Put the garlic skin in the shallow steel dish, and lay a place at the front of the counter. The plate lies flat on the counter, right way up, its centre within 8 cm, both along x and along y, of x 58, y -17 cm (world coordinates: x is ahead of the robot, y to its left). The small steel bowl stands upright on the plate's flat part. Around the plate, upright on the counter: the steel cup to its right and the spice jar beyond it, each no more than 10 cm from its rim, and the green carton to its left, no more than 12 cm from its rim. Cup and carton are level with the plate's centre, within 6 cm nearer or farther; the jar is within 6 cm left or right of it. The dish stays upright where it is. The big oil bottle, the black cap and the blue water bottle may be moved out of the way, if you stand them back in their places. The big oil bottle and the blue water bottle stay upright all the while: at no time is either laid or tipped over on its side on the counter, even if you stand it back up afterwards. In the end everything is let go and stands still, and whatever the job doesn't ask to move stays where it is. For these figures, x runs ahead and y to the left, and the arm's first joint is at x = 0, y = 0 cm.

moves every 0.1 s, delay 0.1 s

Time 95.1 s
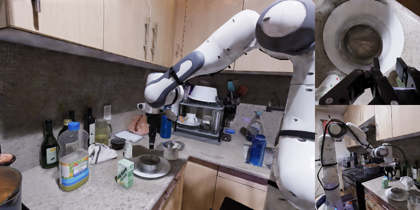C509 R498580428500600507503507400033e577464349

done
